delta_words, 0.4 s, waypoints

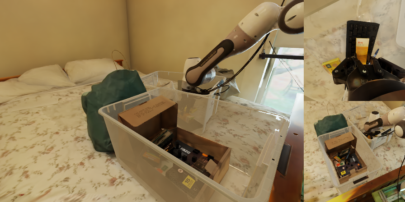R 210 474 831, -5 100 -3, -87 -6 -50, 43. Camera 441, 0 42 91, 100 1 0

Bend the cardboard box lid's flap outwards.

R up 1 tipaway 0 open 16
